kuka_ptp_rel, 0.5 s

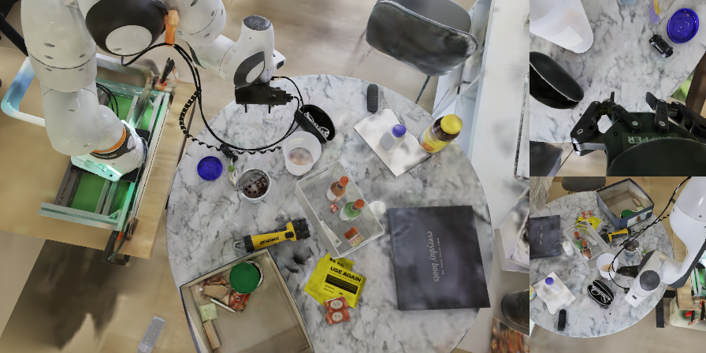R joints 26 21 7 -141 -33 155 -36, 370 235 81, 3 -20 -98, -99 -16 0, 72. Camera 498 -303 1166, -5 28 -96, 98 19 0

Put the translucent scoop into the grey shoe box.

PTP_REL {A1 0.39, A2 1.33, A3 -0.86, A4 0.29, A5 -1.18, A6 1.01, A7 0.85}
